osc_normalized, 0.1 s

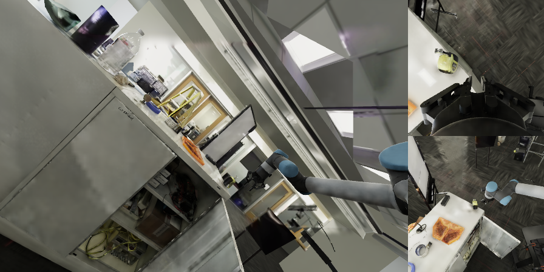R 560 -495 128, -1 -21 -98, -99 -13 4, 25. Camera 421 432 184, 59 -81 -5, -53 -43 73

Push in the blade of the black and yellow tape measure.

[0.163, -0.007, 0.056, 0.045, -0.071, -0.096, 0.40]
